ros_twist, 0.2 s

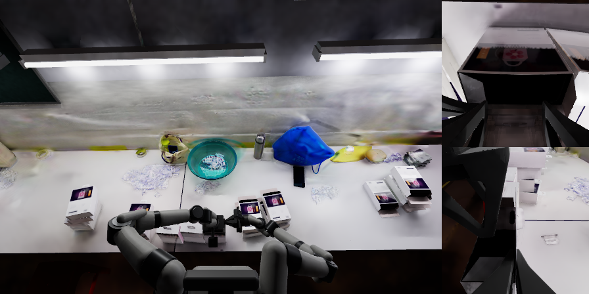R 340 -3 178, -1 98 -20, 100 1 0, 2. L 311 47 198, 14 0 -99, -2 100 0, 50. Camera -90 -18 1289, 65 2 -76, 0 -100 -3

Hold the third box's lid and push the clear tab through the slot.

right_twist: {linear: {x: 0.005, y: 0.002, z: 0.000}, angular: {x: 0.02, y: 0.48, z: -0.02}}
right_gripper: {position: 0.000}
left_twist: {linear: {x: 0.035, y: 0.003, z: -0.003}, angular: {x: 0.01, y: -0.10, z: 0.01}}
left_gripper: {position: 0.040}
